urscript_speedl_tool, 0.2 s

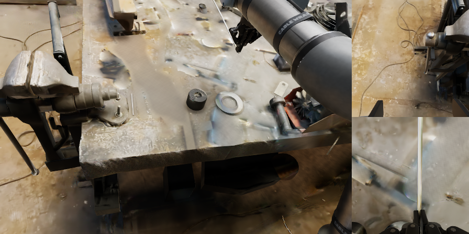R 319 556 746, -1 100 2, 98 0 22, 6. L -454 337 169, -16 88 45, 95 0 33, 88. Camera 712, 12 80 58, 99 -15 0

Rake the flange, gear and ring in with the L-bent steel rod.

speedl(in_tool([0.183, 0.102, 0.167, 0.00, 0.02, 0.06]), a=5) # right
rq_move(255) # right
speedl(in_tool([0.000, 0.000, 0.000, 0.00, 0.00, 0.00]), a=5) # left
rq_move(0) # left
